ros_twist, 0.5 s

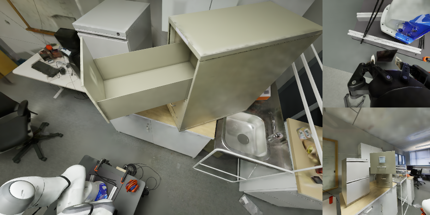R -96 -182 88, -10 40 -91, 97 25 0, 79. Camera 158 -443 1224, 51 21 -83, 38 -92 0

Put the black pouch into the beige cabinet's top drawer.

twist: {linear: {x: 0.003, y: 0.002, z: -0.001}, angular: {x: 0.00, y: 0.00, z: 0.00}}
gripper: {position: 0.040}
